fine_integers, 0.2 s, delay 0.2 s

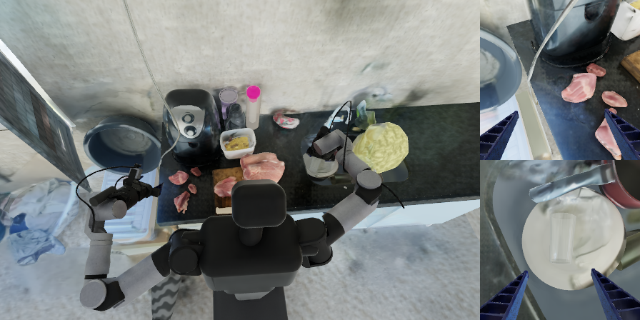R 490 -421 44, 35 -15 -93, -40 -92 0, 76. L 343 410 182, 75 -32 -58, -39 -92 0, 103. Camera -192 38 1222, 51 -3 -86, -6 -100 -1
48972,-42050,4422,29507,-6103,5778,7568,34307,40968,18156,25900,-5321,13260,10340

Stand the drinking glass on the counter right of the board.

49861,-42936,2994,29509,-6315,5725,7572,34307,40968,18156,25900,-5321,13260,10340
